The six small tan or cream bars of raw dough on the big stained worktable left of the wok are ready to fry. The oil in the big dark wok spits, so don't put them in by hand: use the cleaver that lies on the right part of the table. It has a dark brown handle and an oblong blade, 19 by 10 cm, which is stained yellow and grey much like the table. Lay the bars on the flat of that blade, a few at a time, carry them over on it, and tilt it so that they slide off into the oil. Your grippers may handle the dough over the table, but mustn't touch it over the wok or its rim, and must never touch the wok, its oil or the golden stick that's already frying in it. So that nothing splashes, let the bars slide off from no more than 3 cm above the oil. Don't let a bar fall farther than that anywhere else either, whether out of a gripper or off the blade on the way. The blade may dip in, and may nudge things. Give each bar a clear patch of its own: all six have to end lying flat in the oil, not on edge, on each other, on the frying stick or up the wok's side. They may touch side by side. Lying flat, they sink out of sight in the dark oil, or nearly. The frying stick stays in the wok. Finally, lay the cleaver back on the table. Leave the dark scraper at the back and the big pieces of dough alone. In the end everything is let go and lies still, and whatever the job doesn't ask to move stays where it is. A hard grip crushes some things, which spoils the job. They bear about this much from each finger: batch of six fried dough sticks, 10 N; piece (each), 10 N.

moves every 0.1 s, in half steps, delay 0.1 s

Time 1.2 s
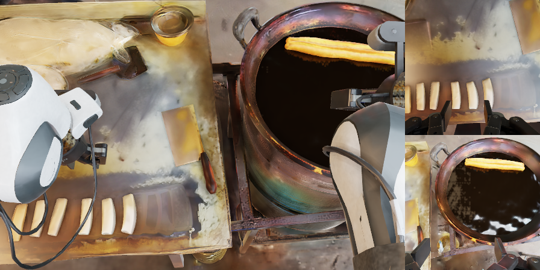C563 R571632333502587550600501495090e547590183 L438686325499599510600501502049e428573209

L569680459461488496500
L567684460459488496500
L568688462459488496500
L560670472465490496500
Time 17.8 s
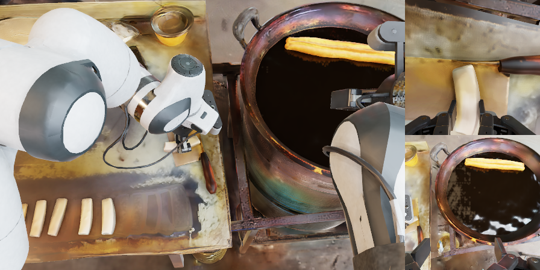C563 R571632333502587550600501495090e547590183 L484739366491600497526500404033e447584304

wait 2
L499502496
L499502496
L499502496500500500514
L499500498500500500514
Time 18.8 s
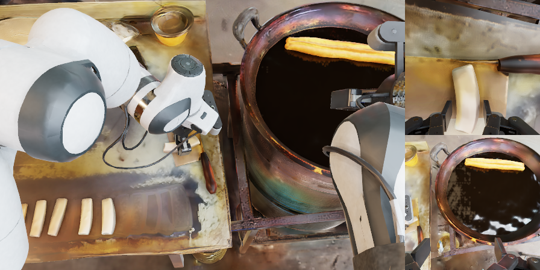C563 R571632333502587550600501495090e547590183 L483738365490599497526500404047e447583304

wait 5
L500488500
L500474500
L488454487500490500500
L476440472500478500500
L453452437498454501500
L429468409498432501500
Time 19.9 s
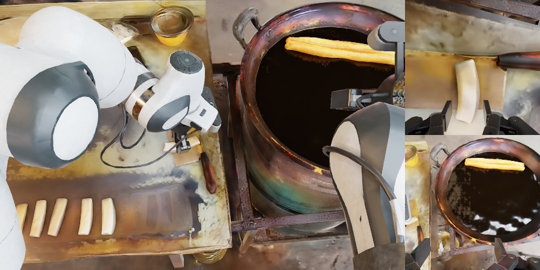C563 R571632333502587550600501495090e547590183 L482733364490599498531501405047e446580300

L409488386496416501500
L399500375496406499500
L399506373497402499500
L397506373499400498500
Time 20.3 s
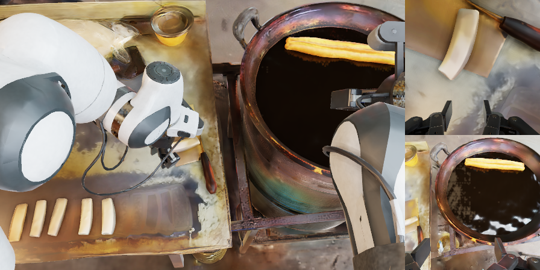C563 R571632333502587550600501495090e547590183 L469732348489599491567501425047e443573292

L398504377499400498500
L399502379501400497500
L400500383501400497500
L400500385502400499500
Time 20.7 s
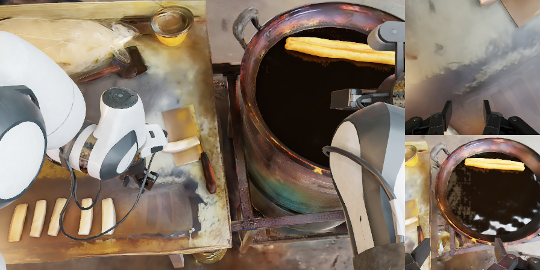C563 R571632333502587550600501495090e547590183 L453734329495599485594500467047e438569284

L417500405502416499500
L432500425502432499500
L460502460502456499500
L479504486504474499500
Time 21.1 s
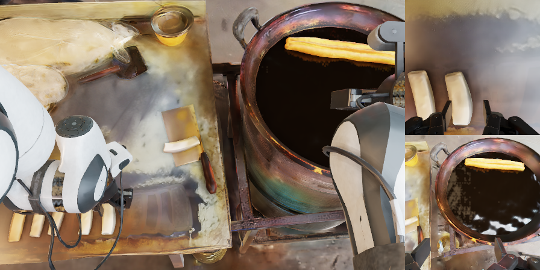C563 R571632333502587550600501495090e547590183 L441736313501599483600500508047e434566279

L494504506504486499500
L500502513504492499500
L502502512
L502502512
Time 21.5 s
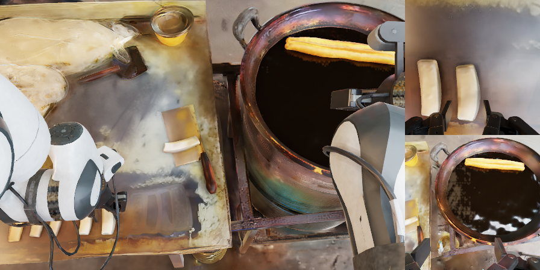C563 R571632333502587550600501495090e547590183 L439736311502599484599501515047e433566278

L502502512
L502502512
L503502510
L502502508
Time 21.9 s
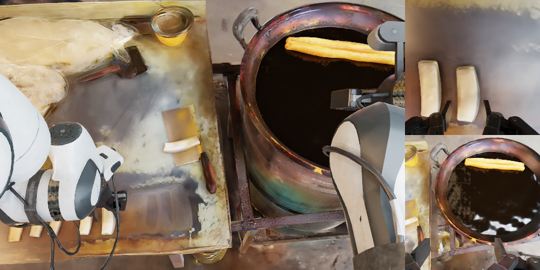C563 R571632333502587550600501495090e547590183 L439736312502599484599500516047e433566278

L502502506
L501502504
L501502504
L501502504
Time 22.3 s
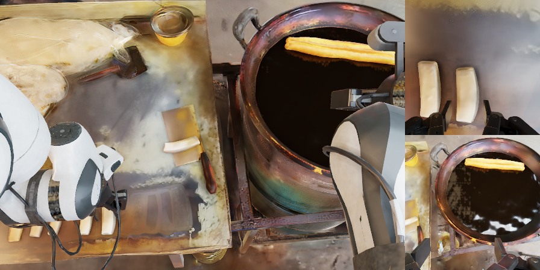C563 R571632333502587550600501495090e547590183 L439736312503599485599500517047e433566278

L501502504
hold
hold
L499504498
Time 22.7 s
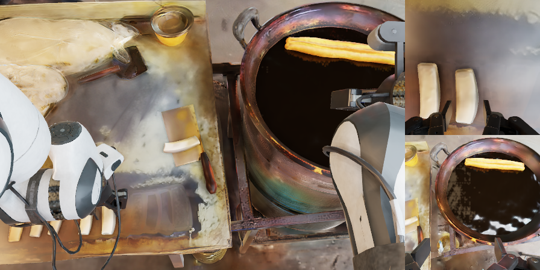C563 R571632333502587550600501495090e547590183 L439736313503599485599500516047e433566278

L499504498
hold
hold
hold
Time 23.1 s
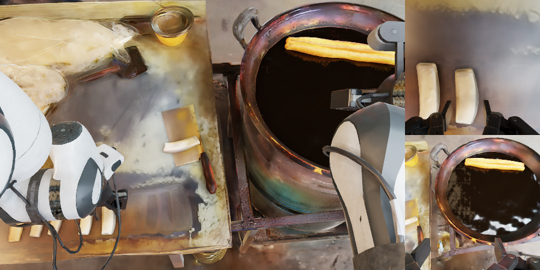C563 R571632333502587550600501495090e547590183 L439736312503599485599500516047e433566279

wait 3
L498502501
L496506501
L496512501
L496516501
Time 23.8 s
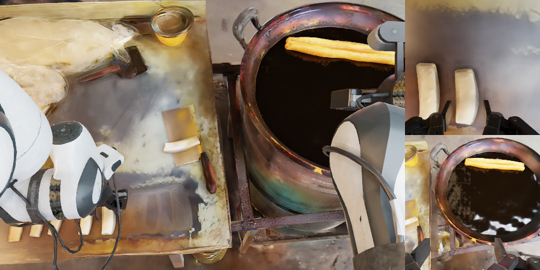C563 R571632333502587550600501495090e547590183 L439736312503599484599500516047e434566280

L497518503
L499518503
L501516502
L503514503
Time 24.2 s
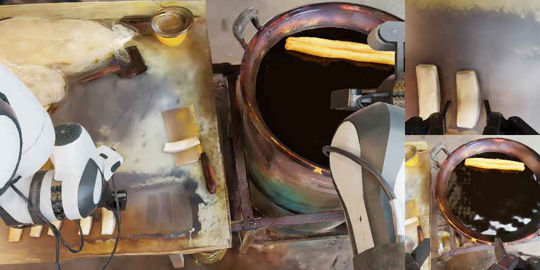C563 R571632333502587550600501495090e547590183 L438738312503599484599500516047e434567283

L503512503
L503510503
L501506502
L501504502
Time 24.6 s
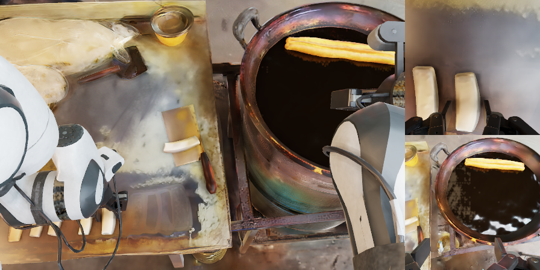C563 R571632333502587550600501495090e547590183 L438740312503599484599500516047e434569285

hold
hold
hold
hold
hold
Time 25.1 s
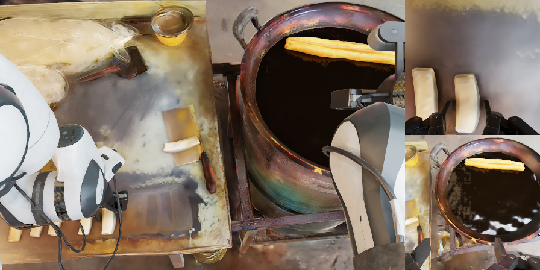C563 R571632333502587550600501495090e547590183 L438740313503599484599500516047e434569286

hold
hold
L499498498500500500484
L499498498500500500484
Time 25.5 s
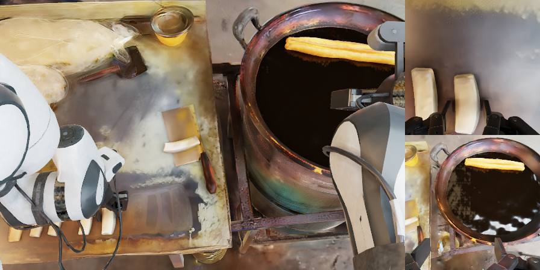C563 R571632333502587550600501495090e547590183 L438740313503599485599500516047e434569286

L499498498500500500485
hold
L503490497
L503482497
L504468499
L504456501498504501500
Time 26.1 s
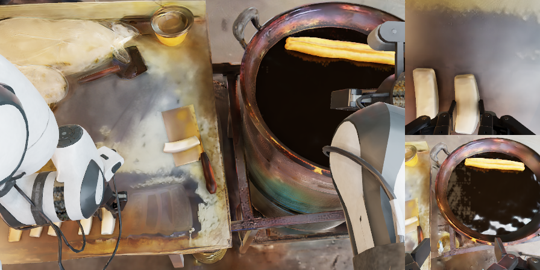C563 R571632333502587550600501495090e547590183 L438740313503599485599500517033e434569285

L517456520501514502500
L525460540503524501500
L546468573503542501500
L563476600501558502500
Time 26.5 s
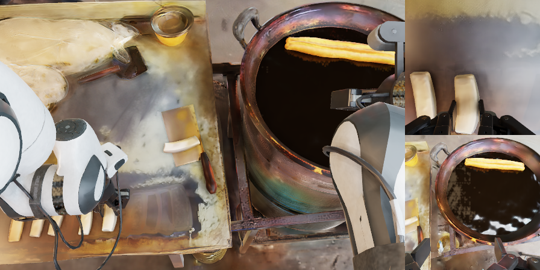C563 R571632333502587550600501495090e547590183 L441737316502599484600499508033e434567282

L578482626499574504500
L588492644499584504500
L591502654497592505500
L592512657497594505500
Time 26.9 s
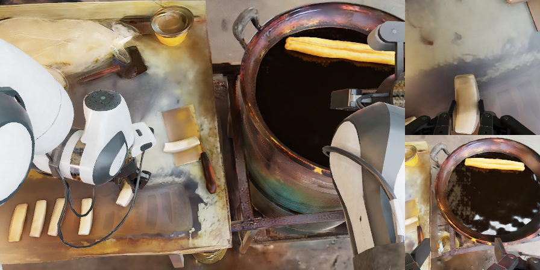C563 R571632333502587550600501495090e547590183 L453733333497599487596499471033e437569284

L590516658497596505500
L589516661497596505500
L586514659498594507500
L585510660501592508500
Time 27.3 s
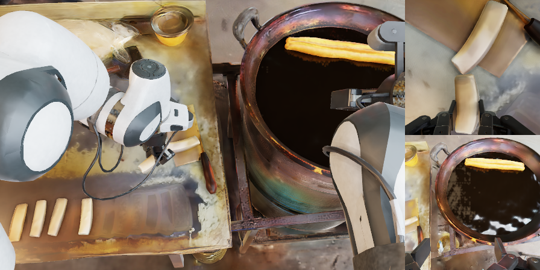C563 R571632333502587550600501495090e547590183 L469734354492599490571498429033e442576296

L571508643501580508500
L559508626501568508500
L534512592501548508500
L515516567501532510500
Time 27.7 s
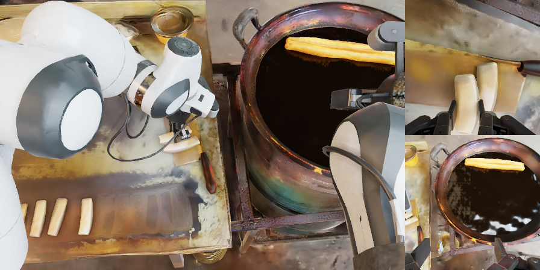C563 R571632333502587550600501495090e547590183 L482735373490599493538498407033e447584305

L498518540503518510500
L491516526503510510500
L487510519503506510500
L485504519503506510500
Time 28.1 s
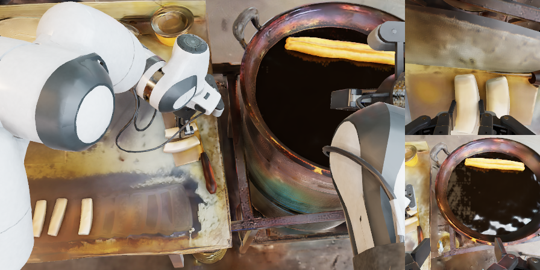C563 R571632333502587550600501495090e547590183 L484739377489599494529497404033e448589310

L485498519505506509500
L485498519505504509500
L485498519505504509500
L485498519505504509500
L485498519505504509500
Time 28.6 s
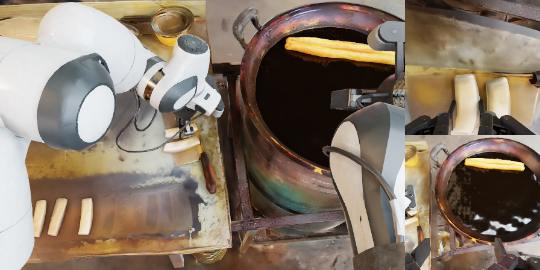C563 R571632333502587550600501495090e547590183 L484739377488599494528497404033e448589310

L486498517504502507500
L488498510502498506500
L493498504
L496498501
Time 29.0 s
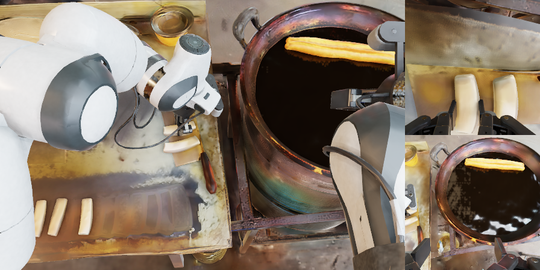C563 R571632333502587550600501495090e547590183 L483739379486599496526499403033e449590310

hold
hold
hold
hold
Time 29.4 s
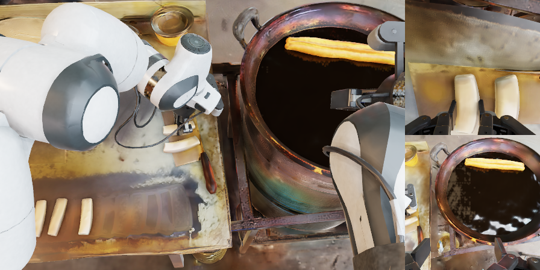C563 R571632333502587550600501495090e547590183 L482739380485599496527500404033e449590310

hold
L499498498500500500511
L499498498500500500511
L499498498500500500511
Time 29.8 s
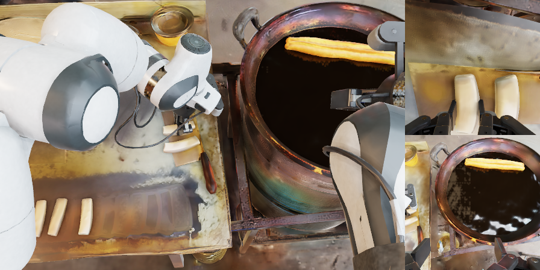C563 R571632333502587550600501495090e547590183 L482739380485599496527500404038e449590310

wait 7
L499488498
L499476498
L492454488500494500500
L484432478500490500500
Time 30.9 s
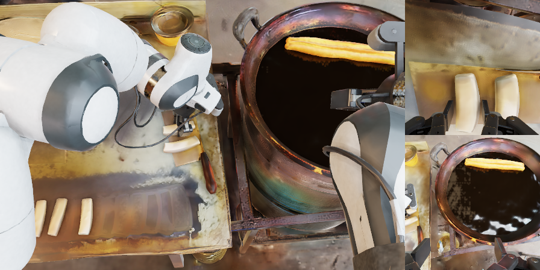C563 R571632333502587550600501495090e547590183 L482738380484599496528500404044e449589310

L456438442500470500500
L432452406499454498500
L404476369497436497500
L384492348498426494500
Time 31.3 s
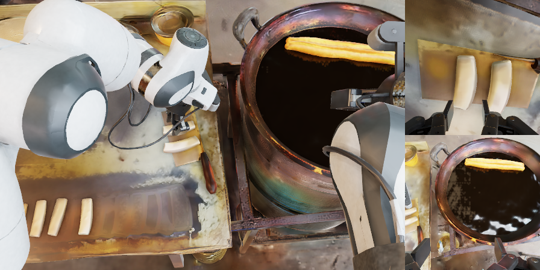C563 R571632333502587550600501495090e547590183 L477731374482598494541502409044e447583304

L378498342500420494500
L377500338500418494500
L379496339503416495500
L383494342503416495500
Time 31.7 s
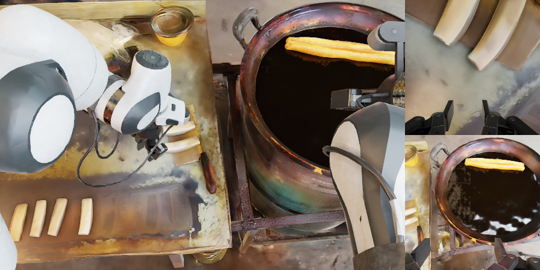C563 R571632333502587550600501495090e547590183 L458733353485598486573501431044e441575295

L386492345505416494500
L386492347505416494500
L388492353505416496500
L389492357505418496500
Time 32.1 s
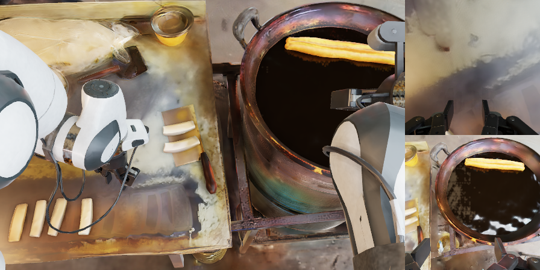C563 R571632333502587550600501495090e547590183 L440735331492598480594501467044e434569286

L410494384505430496500
L428496407506444498500
L458498446506464498500
L481500474508478498500
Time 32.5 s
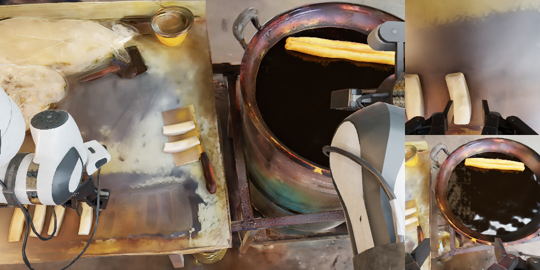C563 R571632333502587550600501495090e547590183 L426736313499598478600501499044e429566280

L496498495508488498500
L501496502506492498500
L501496502506494498500
L501496502506494498500
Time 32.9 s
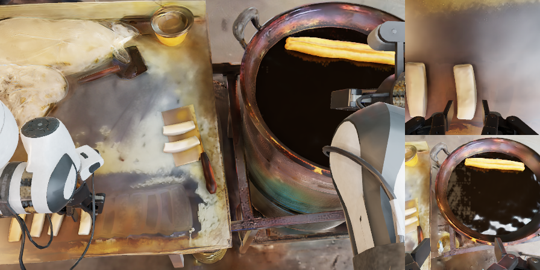C563 R571632333502587550600501495090e547590183 L424736310500598479600501505044e428566279

L501496502506494498500
L501496502506494498500
hold
L499496498
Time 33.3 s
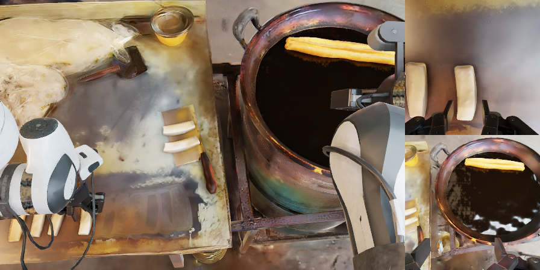C563 R571632333502587550600501495090e547590183 L424736311500598480600501507044e428566279

L500496500
L500494500
L501496502
L498496501
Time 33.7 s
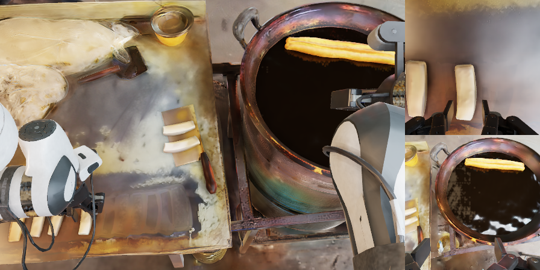C563 R571632333502587550600501495090e547590183 L425736311501598481600501508044e428566279

hold
hold
hold
hold
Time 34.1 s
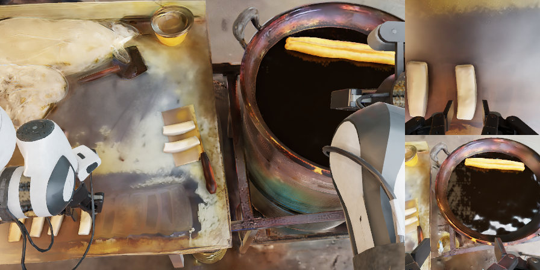C563 R571632333502587550600501495090e547590183 L424735311501598482600500507044e428565278

hold
L498506501
L494512502
L494516502
L494520502
L496524501
L498528501
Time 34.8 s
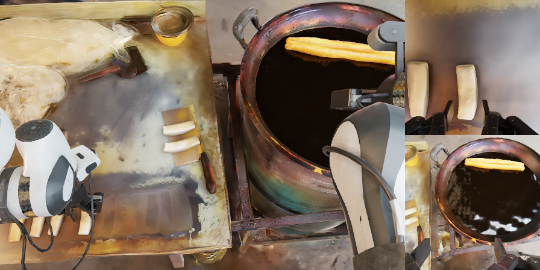C563 R571632333502587550600501495090e547590183 L424735311501598482600500507044e428566278

L498530501
L498532501
L496530501
L497528503
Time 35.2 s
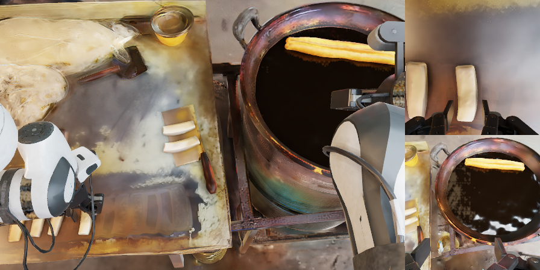C563 R571632333502587550600501495090e547590183 L424737311501598482600500507044e428566280

L497524503
L497522505
L498520507
L498518507
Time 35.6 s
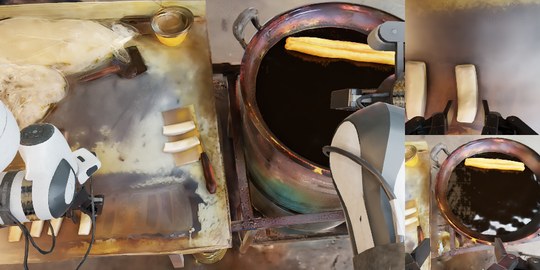C563 R571632333502587550600501495090e547590183 L424738310501598482600500507044e428567282

L497518505
L497516505
L499510503
L499506503
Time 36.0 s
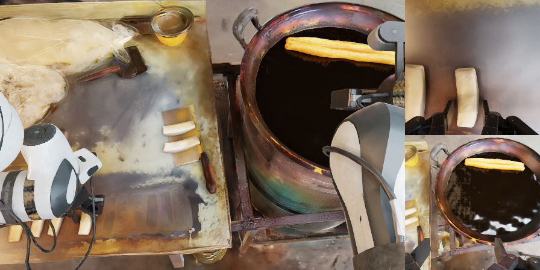C563 R571632333502587550600501495090e547590183 L424740311501598482600500507044e428568284

hold
hold
L500500500
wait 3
L500498500500500500484
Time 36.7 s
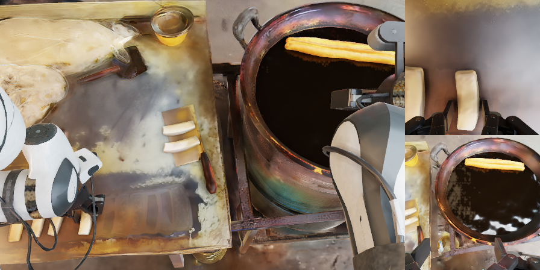C563 R571632333502587550600501495090e547590183 L424740311501598481600500507044e428569286

L500498500500500500484
L500498500500500500484
L498496494
L498484492
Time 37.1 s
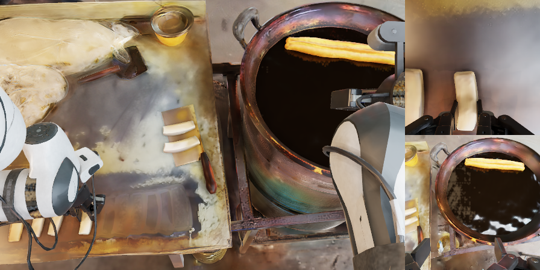C563 R571632333502587550600501495090e547590183 L424740312501598482600500507028e428568285

L498474494
L499462498
L503450501498502501500
L519452526500514500500
L535458550501526502500
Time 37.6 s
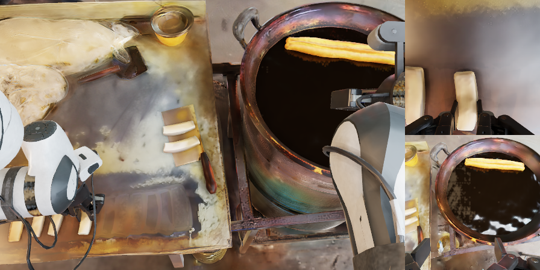C563 R571632333502587550600501495090e547590183 L424738312502598481600500507028e428568284

L562468589501546502500
L586478619501562502500
L605484645499576503500
L611496658497582503500
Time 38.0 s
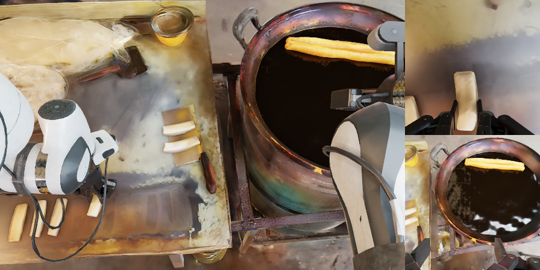C563 R571632333502587550600501495090e547590183 L433734325499599483599499485028e431567282

L609506663495584506500
L606512668495586506500
L602516669496586508500
L601514671496586508500
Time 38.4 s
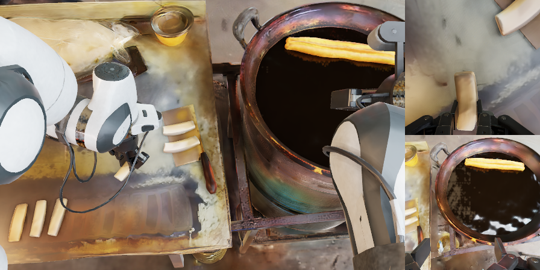C563 R571632333502587550600501495090e547590183 L452732349493599486584498446028e437572292

L600512674498586507500
L600508676499584509500
L588506663501576508500
L577506650501568510500
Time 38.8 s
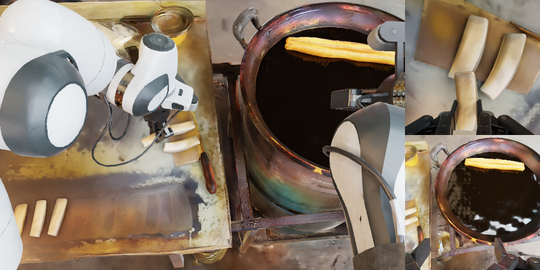C563 R571632333502587550600501495090e547590183 L469733373488599490554498416028e443582304

L551510614501552510500
L531514585502538512500
L508516552502522512500
L495516531502514512500
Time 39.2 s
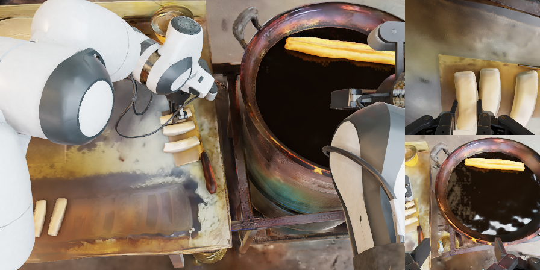C563 R571632333502587550600501495090e547590183 L479736388487599493531498405028e447592312

L488508516501508510500
L485502513502506512500
L485494511504506511500
L485492511504506511500
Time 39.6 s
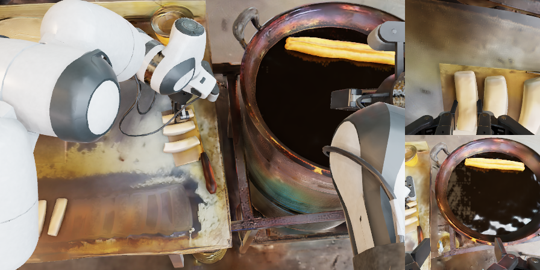C563 R571632333502587550600501495090e547590183 L480739389486599493529497404028e448595315

L485492511504504511500
L485492511503504510500
L485492511503504510500
L485492511503504510500
L486492509503504510500
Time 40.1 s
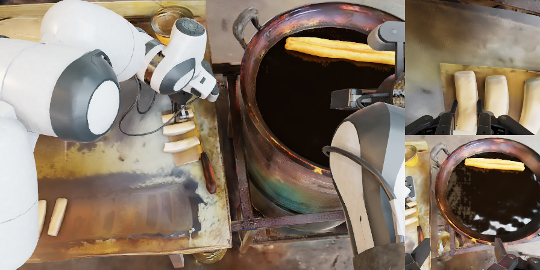C563 R571632333502587550600501495090e547590183 L480739390485599494528498404028e448595315

L490494507502500508500
L493496504
L497498503
hold
